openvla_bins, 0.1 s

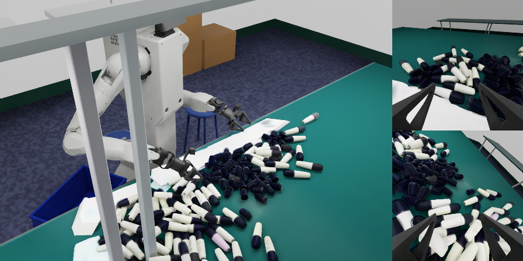R 11 211 1709, 85 45 28, 20 22 -95, 89. L 281 -25 2069, 79 57 -24, -56 48 -68, 89. Camera 1304, 0 -83 -56

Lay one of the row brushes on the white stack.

129 129 127 123 114 126 253 128 128 128 128 128 128 252
